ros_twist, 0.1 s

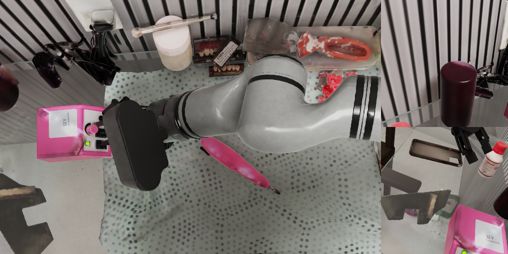R 272 161 80, 4 68 -73, 93 24 27, 24. L 241 409 97, 75 -34 -57, -40 -92 1, 66. Camera 149 -2 733, 20 5 -98, 1 -100 -5

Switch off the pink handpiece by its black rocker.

right_twist: {linear: {x: -0.014, y: -0.088, z: 0.037}, angular: {x: -0.33, y: 0.20, z: -0.58}}
right_gripper: {position: 0.031}
left_twist: {linear: {x: 0.000, y: 0.000, z: 0.000}, angular: {x: 0.00, y: 0.00, z: 0.00}}
left_gripper: {position: 0.066}
